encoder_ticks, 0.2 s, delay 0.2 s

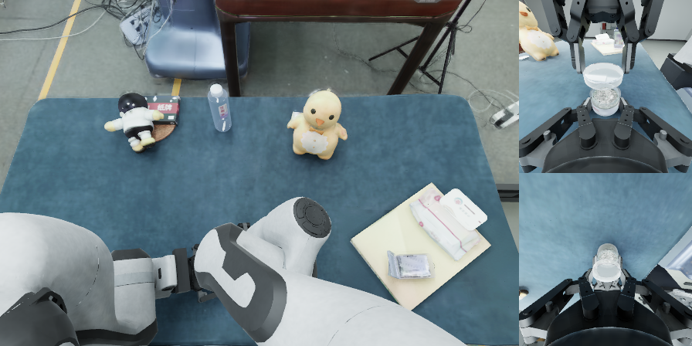R joints 21 4 13 -151 59 154 15, 345 20 93, -7 42 -90, -99 -17 0, 56. L joints -13 25 6 -153 -105 116 131, 338 39 19, 15 -87 -47, -99 -17 1, 54. Camera 245 -33 851, 39 -1 -92, -2 -100 0
2288,2090,2192,326,2717,3797,2219,56,1899,2330,2120,306,851,3371,3539,54

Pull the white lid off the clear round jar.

2292,2097,2191,330,2718,3799,2218,16,1901,2333,2121,310,848,3367,3543,14
